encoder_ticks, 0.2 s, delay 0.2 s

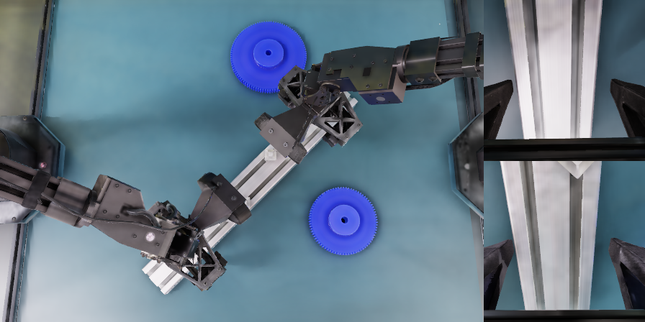R joints -13 17 24 2 49 -60, 93 -110 34, 0 1 -100, 70 71 1, 74. L joints -21 18 23 2 48 -66, -141 109 37, -1 -3 -100, -70 -71 3, 73. Camera -164 0 787, 23 3 -97, 1 -100 -3
1897,2236,2321,2068,2611,1360,74,1804,2254,2308,2067,2596,1300,73

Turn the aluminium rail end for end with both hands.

1896,2248,2332,2069,2601,1359,74,1801,2271,2317,2064,2593,1301,73
